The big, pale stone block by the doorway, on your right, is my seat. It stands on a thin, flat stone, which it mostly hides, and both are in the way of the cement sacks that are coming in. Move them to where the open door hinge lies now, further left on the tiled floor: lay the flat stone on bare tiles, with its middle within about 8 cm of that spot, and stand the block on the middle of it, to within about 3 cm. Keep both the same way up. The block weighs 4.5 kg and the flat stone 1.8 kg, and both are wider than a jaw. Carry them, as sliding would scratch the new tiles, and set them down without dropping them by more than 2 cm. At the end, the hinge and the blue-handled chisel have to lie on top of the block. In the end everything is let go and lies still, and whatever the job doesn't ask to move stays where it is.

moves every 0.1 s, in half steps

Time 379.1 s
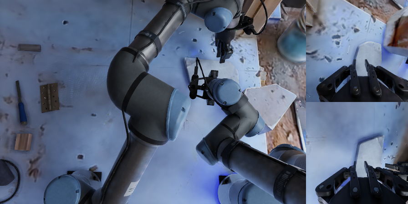C573 R558731337505592539510461591030 L574731369507593465519464409033

R498504501 L499506503
R498504501499500503500 L498506504
R498506501 L498504504
R498506501 L498506504
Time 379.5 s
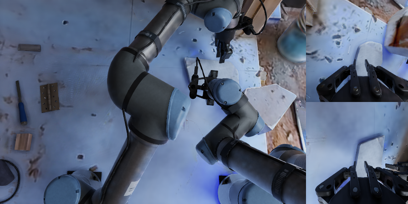C573 R558732338504592539510461592030 L574732369507593465519464409033

R498506501 L498506501
R500506500 L499506503
R500506500 L498506501
R500506500 L499506503
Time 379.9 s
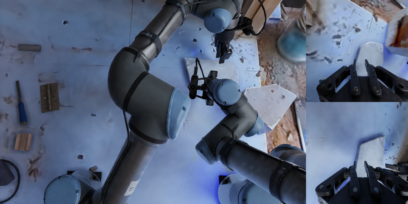C573 R558733338504592539510461592030 L574733370507593465519464409033

R498506501 L498504504
R498506501 L498506504
R498506501 L497506502
R498504501 L498506501
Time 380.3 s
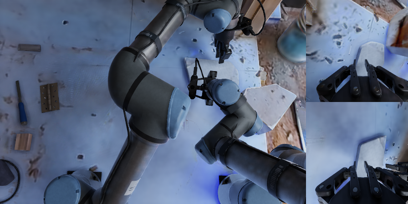C573 R558734338504592539510461592030 L573734370507593465519464409033

R498506501 L498506501
R498506501 L499504503
R498506501 L498506504
L498504504
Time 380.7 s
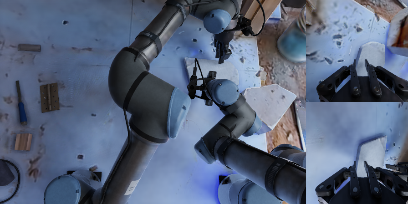C573 R557735338504592539510461592030 L573735370507593465519464409033

R500504500 L498506501
R500506500 L500506500
R501506502 L499506498
R501506502 L499506498
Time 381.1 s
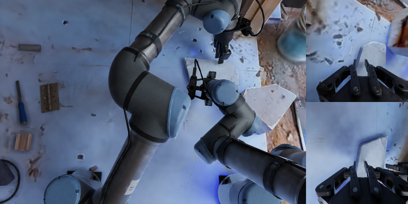C573 R557736338504592539510461592030 L573736370507593465519464409033

R501506502 L499506498
R500504500
R501504502 L499504498
R501504502 L498504497
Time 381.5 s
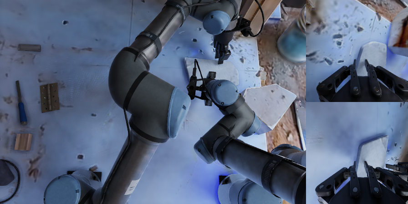C573 R557737338504592539510461592030 L573736370507593465519464409033

R502504503 L500506496
L500504496
R502502503 L500500496
R500500504 L498498494
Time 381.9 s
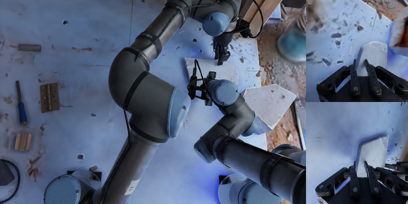C573 R558737339504592539510461592030 L573738370507593464519464409033

R500500504 L500496496
R499500506 L501494497
R502500506 L500496496
R500500504 L501494497
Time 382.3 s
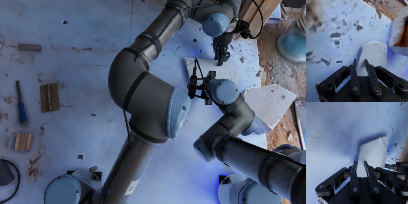C573 R558737339504592539510461592030 L573738369507593464519464409033

R500498504 L501494494
R500500504 L501494494
R500500504 L500496496
R502500503 L500496496
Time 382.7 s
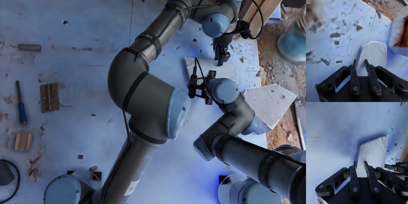C573 R558737340503592538510461592030 L573738369507593465519464409033

R500500500 L500500500
hold
R499500498 L501500502
hold
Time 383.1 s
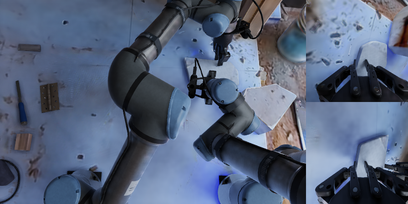C573 R558738340504592539510461592030 L573738369507593465519464409033

R500500500
L498500497
R502498503 L500500496
L500500496
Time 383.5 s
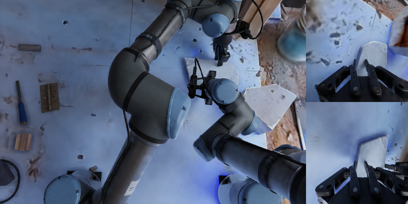C573 R558738340504592539510461592030 L573738369507593465519464409033

hold
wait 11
R500498504 L501498497
R500498504 L500498496
R500496504 L498498494
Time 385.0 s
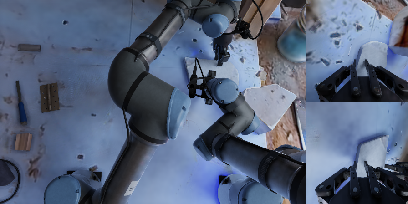C573 R558738340503592538510461592030 L573738369507593465519464409033

R502496506 L499498491
R502496506 L499498491
R503494508 L499498491
R501492509 L502496492
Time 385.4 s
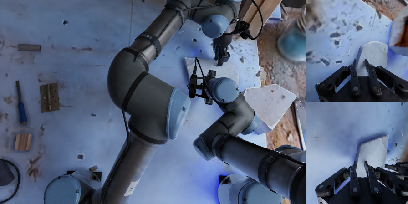C573 R558738340503593538510462592031 L573738369507594465519465408033

R501490509 L502492492
R501488509 L502490492
R502486506 L501490490
R500486507 L501490490
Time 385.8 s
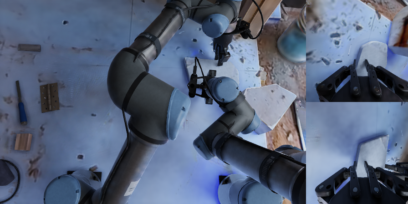C573 R558737340504593537510462592031 L573737369507594465519465408033

R501486509 L501488490
R501488509 L502490492
R501488509 L502490492
R500488507 L501492490
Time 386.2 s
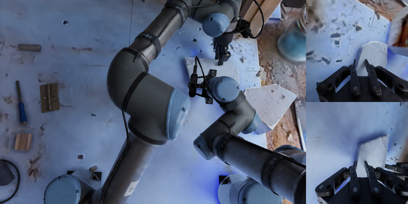C573 R558736340504593537510462592031 L573736369507594465519465408033

R500490507 L501494490
R500492507 L501496490
R501492509 L502496492
R501492509 L502496492
R501492509 L502496492
R501492509 L502496492
R501492509 L502496492
R499492510 L502496492
R498492508 L501498490
R498492508 L501498490
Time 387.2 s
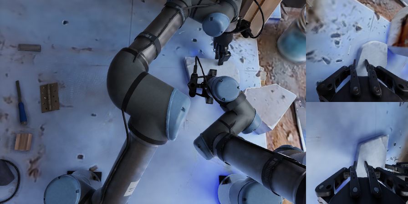C573 R558736340504593537510462592031 L573736369507594465519465408033

R500494507 L501498490
R501494509 L502496492
R501494509 L502496492
R498492508506500501500 L497496492
R495492508 L495496492496498500500
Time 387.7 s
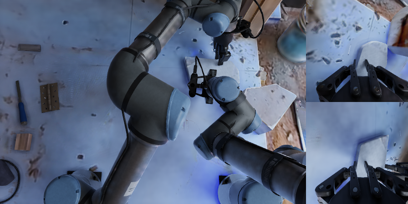C573 R558736340503593538510462592031 L573736369507594465519465408033

R490492507504496500500 L487496491496496500500
R488492508 L483494492498494501500
R483492506503492501500 L477494494498494501500
R481490507503492501500 L472492494498492501500
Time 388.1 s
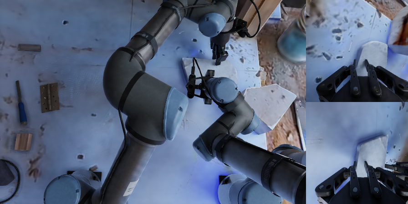C573 R556735339502592538506462592031 L569736369508593465522464409033

R478490507503490501500 L470494493497492499500
R477492505503492501500 L470494493498490501500
R477492505503492501500 L472494494498492501500
R477492508503492501500 L472494494498490501500
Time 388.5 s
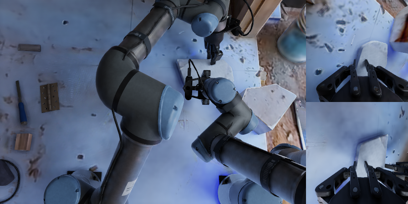C573 R552735339500592538501462592031 L564736369510593465527464411033

R477492508503492501500 L472496494499492498500
R475494506503492501500 L471496492499490498500
R475492506504492500500 L471496492497492499500
R475492506504492500500 L471494492498490501500
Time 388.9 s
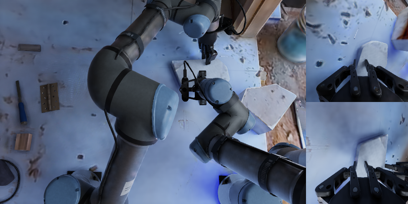C573 R548735339498592538496462592031 L558736369512593466532464412033

R477492508503492501500 L472494494498492501500
R477492508503492501500 L472496494498490501500
R475492506504492502500 L471496492497492499500
R475492506504492502500 L471496492497490499500
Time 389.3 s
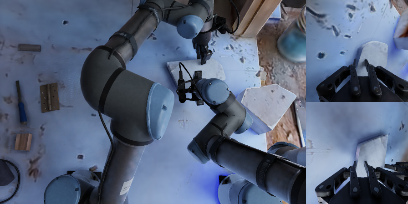C573 R544735338496592538491462592031 L553736370514593467537464414033

R477492508504492502500 L471494492499492498500
R477494505503490501500 L473496491498492501500
R475492506503490501500 L473496491500492500500
R475492506503492501500 L473496491498490501500
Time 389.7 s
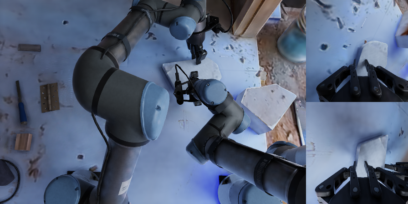C573 R541735338494592538486462591031 L548736370515593468541464416033

R475492506503492501500 L471496492499490498500
R475494506503492501500 L473496491497492499500
R475494506503492501500 L473496491497492499500
R474492507504492502500 L473496491498492501500
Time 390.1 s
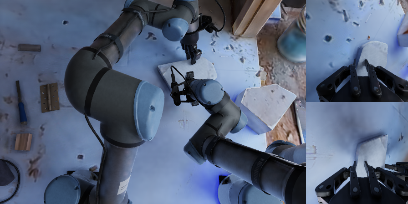C573 R537735337492592537481462590031 L542735370517593469546464419033

R475492506504492502500 L471496492497490499500
R475492506503490501500 L471496492499490498500
R475492506503492501500 L473496491497490499500
R475492506503492501500 L475496490500492500500
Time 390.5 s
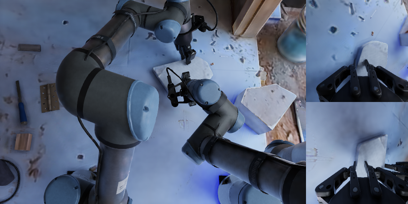C573 R533735337490592537476462589031 L536735369519593470551464422033

R483492506503496501500 L485496491
R484492508503494501500 L486496493499496498500
R484492508504494502500 L486498493497494499500
R483492506504494502500 L483498492497494499500
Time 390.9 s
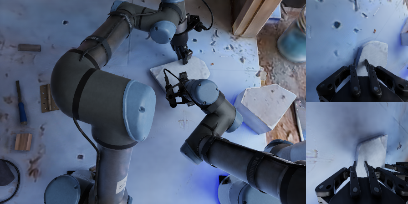C573 R531735337488592537473461588031 L533735369521593471553464423033

R483492506504496502500 L485496491498494501500
R484492505503496501500 L487496491
R484492508 L487496491500496500500
R485492507501496502500 L490498492499496498500
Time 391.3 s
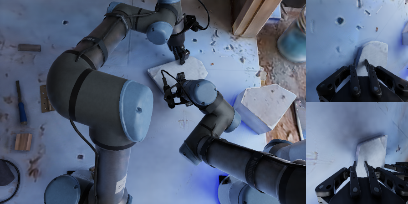C573 R528735337487592537470461587031 L530735369521593471555465425033

R487494506 L490496492
R488494508503496501500 L492496491497496499500
R488494508 L492496491
R491492508503496501500 L493498493
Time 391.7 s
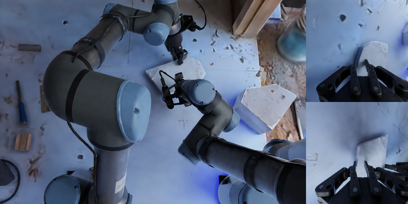C573 R527735336487592536468462587031 L528735369522593472557464426033

R489490509 L495498492497498499500
R491492508 L495498492
R491492508 L497496492497496499500
R493492507504498502500 L499496491
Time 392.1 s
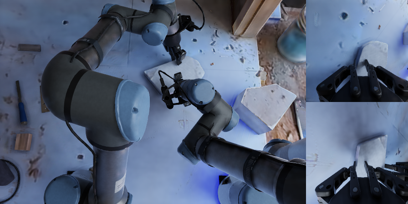C573 R526735336486592536467462587031 L527735369522593471558464427033

R493492507 L497496492
R493492507 L497498492
R493494507 L499498491500498500500
R493494507 L499496491
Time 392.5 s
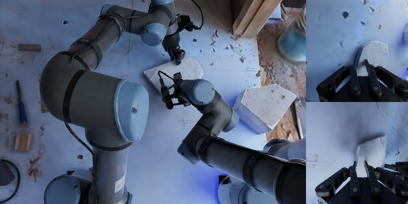C573 R525735336485592536467461586031 L526735369522593472559464427033

R491492508503498501500 L497496492
R491492508 L497496492
R491492508 L497498492
R493492507 L497498492497498499500
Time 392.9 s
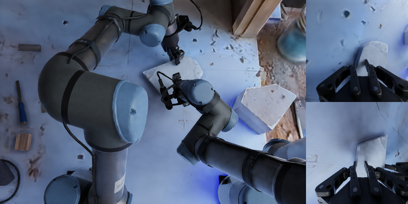C573 R525735336485592536466461586031 L525735369523593473559465428033

R494492509 L497498492
R493492507503498501500 L497498492
R493492507 L499496491
R493492507 L502496492
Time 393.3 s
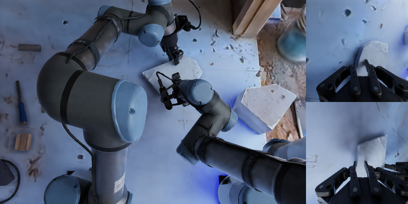C573 R524735336485592536465461585031 L524735369523593472560464428033

R494492509 L503496493
R495492508 L503498493
R495492508 L505498492
R495494508 L505498492
R495494508 L505498492
R495492508 L505498492
R495492508 L505498492
R495492508 L505498492
R493492507 L499498491497498499500
R490492507502498503500 L495498492
R483490506502494503500 L485498488497494499500
R478490507504492502500 L479498490499492498500
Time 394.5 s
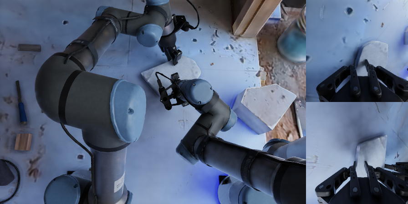C573 R523735336484592535463462585031 L522735369523593473561464430033

R474490507503492501500 L474496488499490498500
R471492507504492502500 L474498488499490498500
R472492508504492502500 L474496488497490499500
R471492507504490502500 L474498488497490499500
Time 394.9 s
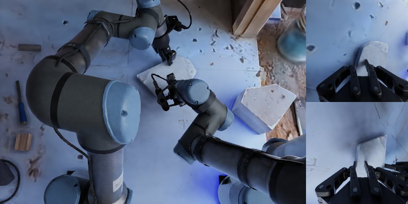C573 R519735336482592535458461582031 L516735368525593475566464434033

R471490507503490501500 L474496488497492499500
R471490507502490503500 L474498486497492499500
R471490507504492502500 L474498486497492499500
R471490507504492502500 L472498487497490499500
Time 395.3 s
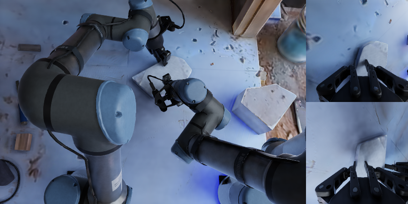C573 R516735335480592533454461580031 L511735367526593475569464437033

R472488508504492502500 L474498488499490498500
R472490508504490502500 L475498487499490498500
R471490507502490503500 L475498487499490498500
R469490508504492502500 L475498487497492499500
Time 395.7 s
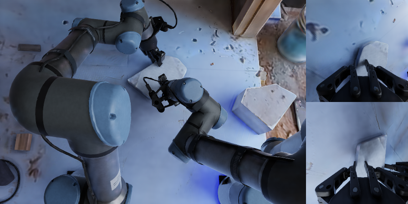C573 R511735335478592532449461577031 L504735367528593478573464441033

R469490508502492503500 L474498486497492499500
R471490507503492501500 L474498486497492499500
R471490507504490502500 L472498487499490498500
R471488507504490502500 L474498486496490498500
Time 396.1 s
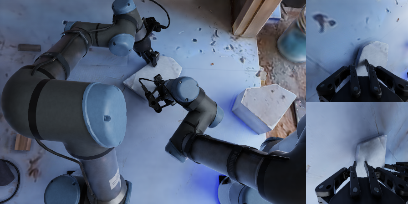C573 R507735335477592531445461574031 L499735366529593479576464446033

R471490507504490502500 L474500486498490497500
R469488508502492503500 L475498487497490499500
R471492507501492502500 L475498487499492498500
R469490508502492503500 L475498487497492499500
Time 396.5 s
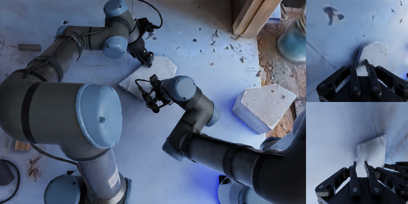C573 R504735334475592530441461571031 L494735365530593481579464450033

R470490505504490502500 L474500486499492498500
R470490505504490502500 L476500485497490499500
R468488506504490502500 L474498486499490498500
R468490506502492503500 L475498487499490498500
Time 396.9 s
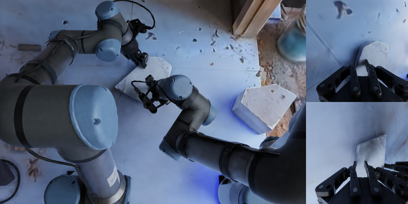C573 R499735334473592528437461567031 L487735364531593483582464455033

R468490506502492503500 L475498487499492498500
R468490506502492503500 L477498486496492498500
R468488506504490502500 L475498487496492498500
R470490505504490502500 L479498485496490498500
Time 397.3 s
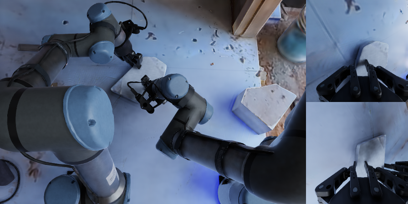C573 R496735334472592527434461564031 L482735363532593484584464459033

R473490506502492503500 L481498486499492498500
R473490506502494503500 L484498486499492498500
R475490506502494503500 L485498488499494498500
R481490507 L493500490
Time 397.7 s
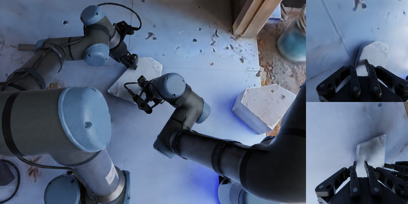C573 R492735334470592525431461561031 L478735362533593486586464463033

R483490506502496503500 L496500491
R481490507502496503500 L496500491499496498500
R480490506502494503500 L492498488
R481488507 L493498490499494498500
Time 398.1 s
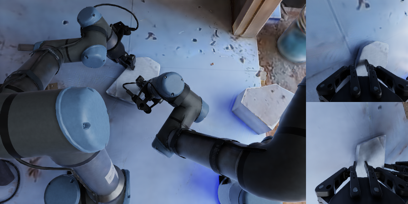C573 R491735333469592524429461559031 L475735362533593487587464465033

R483488506504496502500 L495498489
R481490507 L496500491496496498500
R483490506 L496498491
R485490507502498503500 L502498492
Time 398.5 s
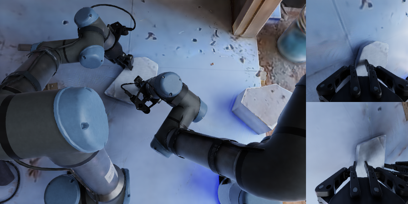C573 R489735333469592524428461557031 L473735361534593487587464467033

R487490506 L501500490499498498500
R485490507 L502500492
R485488507501498502500 L499500491
R485488507 L502498492499498498500
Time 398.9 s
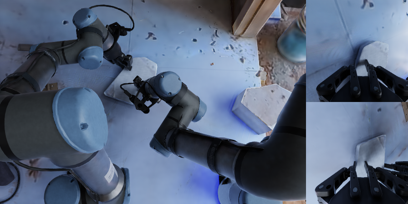C573 R488735333469592523427461557031 L472735361534593488588464468033

R485488507 L501498490
R487490509504498502500 L502498492
R485490507 L502500492496498498500
R487490506 L502500492
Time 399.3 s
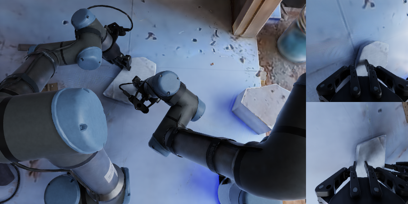C573 R488735333469592523426462556031 L471735361534593488588464469033

R485488507503498505500 L502500492
R488488508 L505500492
R488488508 L505500492
R488488508 L503500491499498498500
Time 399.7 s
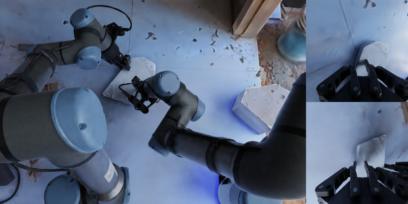C573 R487735333469592523426461555031 L470735361534593488588464469033

R487488506 L501500490
R485490507502498503500 L501500490
R485490507 L503500493
R488490508 L506498494
